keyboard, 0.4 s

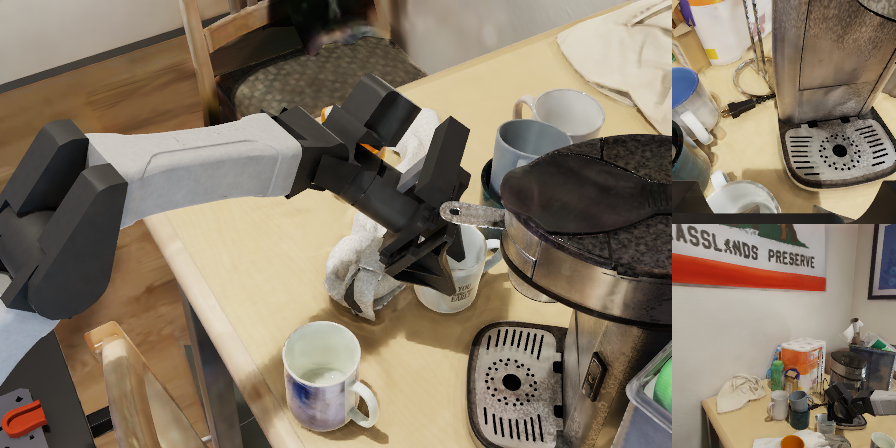R 125 717 577, 81 54 -23, -29 4 -96, 46. Camera 805, 0 74 67, 100 0 0

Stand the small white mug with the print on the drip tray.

> d6 f9 s2 i1
